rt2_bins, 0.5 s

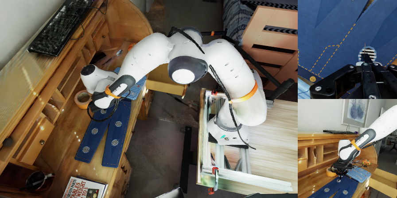R 683 13 188, -1 2 -100, 81 59 1, 0. Camera 315 458 1109, 11 -52 -85, -98 -20 0

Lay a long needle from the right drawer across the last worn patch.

0 131 132 118 128 129 125 254
